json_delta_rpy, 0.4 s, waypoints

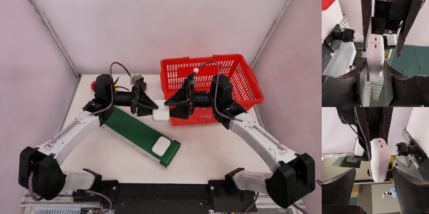R 216 -26 346, 8 99 -8, 4 -8 -100, 72. L 227 25 335, 2 -99 -10, 3 -10 99, 27. Camera -140 -8 872, 56 2 -83, 0 -100 -2

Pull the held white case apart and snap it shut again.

{"right": {"position": {"x": -3.7, "y": 8.6, "z": -4.7}, "rotation": {"roll": 4.3, "pitch": 2.1, "yaw": 4.2}, "grip": 0.61}, "left": {"position": {"x": -6.3, "y": -4.7, "z": 4.5}, "rotation": {"roll": -5.9, "pitch": -2.1, "yaw": -0.3}, "grip": 0.00}}
